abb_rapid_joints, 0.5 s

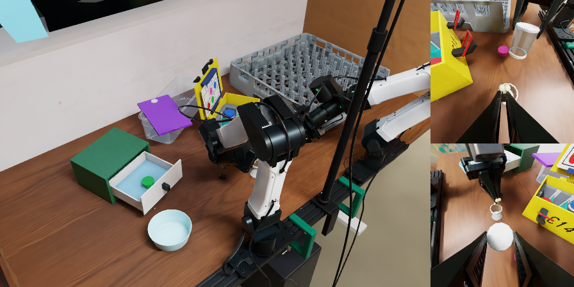R joints 31 54 20 -6 -29 -25, 194 -46 118, 34 75 -57, 92 -39 3, 39. L joints -13 86 35 -21 51 64, 229 68 80, 4 -80 -60, -100 -6 1, 7. Camera -356 698 881, 58 -48 -66, -63 -77 0
T_ROB_R: MoveAbsJ [31.1,53.6,19.7,-6.1,-29.3,-24.7], vmax, fine, tool0;
T_ROB_R: g_MoveTo 38.7;
T_ROB_L: MoveAbsJ [-12.5,85.6,34.8,-20.6,51.4,63.9], vmax, fine, tool0;
T_ROB_L: g_MoveTo 6.6;

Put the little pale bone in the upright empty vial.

T_ROB_R: MoveAbsJ [31.6,54.1,18.3,-5.7,-30.5,-25.0], vmax, fine, tool0;
T_ROB_R: g_MoveTo 0.0;
T_ROB_L: MoveAbsJ [-13.3,84.8,35.0,-20.4,53.3,64.2], vmax, fine, tool0;
T_ROB_L: g_MoveTo 0.0;
